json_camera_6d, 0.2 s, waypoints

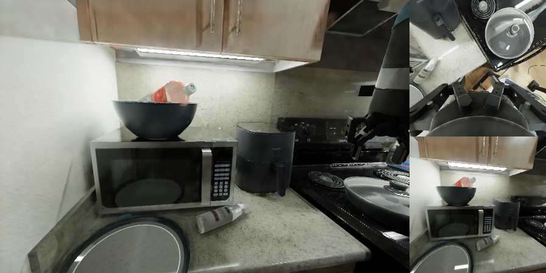R 403 46 387, 6 93 37, 93 8 -37, 66. Camera 417, 3 -98 -22
{"arm": {"position": [0.403, 0.046, 0.387], "rotation": [0.370, -0.366, 0.854, 0.927, 0.085, -0.366], "gripper": 0.066}}

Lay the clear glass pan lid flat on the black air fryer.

{"arm": {"position": [0.498, 0.069, 0.435], "rotation": [0.467, -0.599, 0.651, 0.845, 0.086, -0.527], "gripper": 0.066}}
